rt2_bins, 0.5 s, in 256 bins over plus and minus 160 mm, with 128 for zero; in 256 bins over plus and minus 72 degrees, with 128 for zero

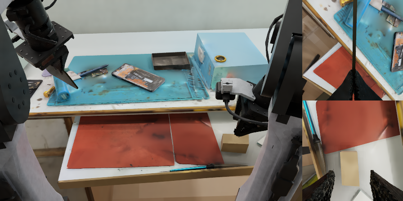R 267 -219 81, 8 35 -93, 98 -22 0, 50. L 348 199 203, 32 0 -95, 74 -62 25, 4. Camera -149 -11 522, 76 0 -65, -2 -100 -2

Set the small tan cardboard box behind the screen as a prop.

0 128 128 128 128 128 128 122 129 128 128 128 128 128 255
